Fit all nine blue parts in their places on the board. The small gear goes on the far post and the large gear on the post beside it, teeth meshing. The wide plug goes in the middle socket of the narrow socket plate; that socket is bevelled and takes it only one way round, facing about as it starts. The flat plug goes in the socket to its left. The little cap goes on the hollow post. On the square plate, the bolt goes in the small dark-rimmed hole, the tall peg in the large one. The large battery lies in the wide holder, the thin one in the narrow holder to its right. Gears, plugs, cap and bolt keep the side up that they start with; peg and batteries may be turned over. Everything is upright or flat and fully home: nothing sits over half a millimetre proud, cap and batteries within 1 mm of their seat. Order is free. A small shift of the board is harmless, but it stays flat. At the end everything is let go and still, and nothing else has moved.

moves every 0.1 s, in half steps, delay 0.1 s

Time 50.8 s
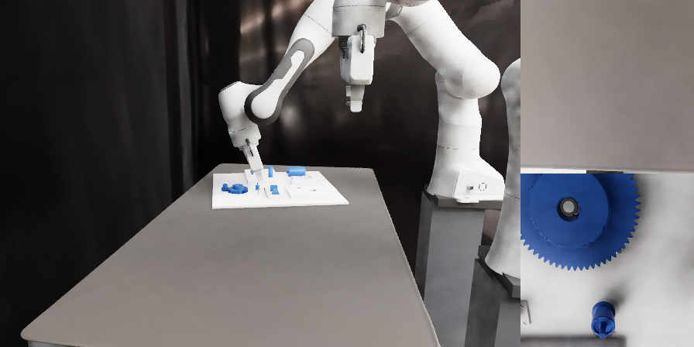C513 R495584577531595503490501599028e572459565 L539519446499600502511498599079e653433431

R496512498
R496508498
R497514500
R497514500
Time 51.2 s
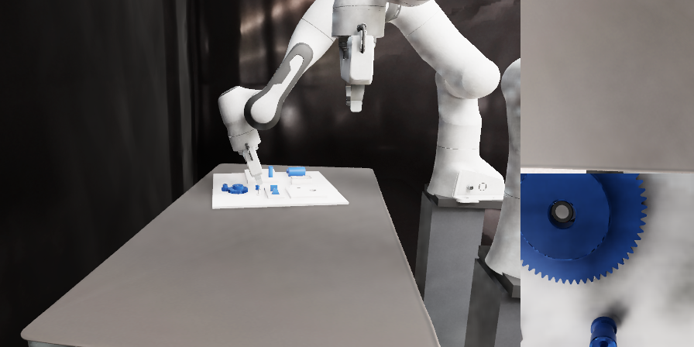C513 R495587577531595503490501599028e571461565 L539519446499600502511498599079e653433431

R497510500
R497508500
R497506500
R497504500
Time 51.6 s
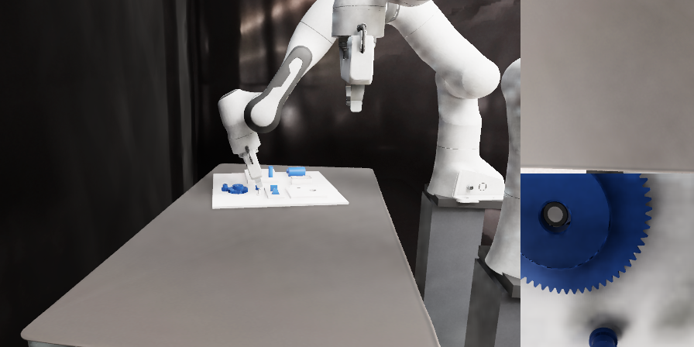C513 R495589577531595503490501599028e570463565 L539519446499600502511498599079e653433431

hold
hold
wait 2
R500500500500500500495
R500502500500500500495
